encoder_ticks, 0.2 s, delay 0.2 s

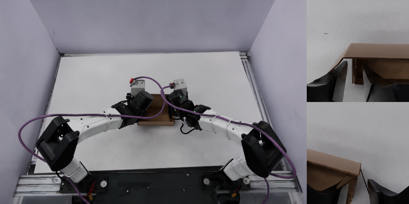R joints 40 84 49 -9 23 18, 324 -105 110, 77 14 -62, 20 -98 3, 33. L joints -48 92 59 -16 -35 -33, 326 73 111, 78 -1 -62, -1 -100 -1, 26. Camera -176 -4 969, 52 0 -85, -2 -100 -1
2507,2999,2609,1949,2313,2252,33,1505,3096,2717,1863,1646,1668,26

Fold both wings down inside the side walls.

2554,3057,2681,1858,2442,2421,26,1505,3096,2717,1863,1646,1668,26
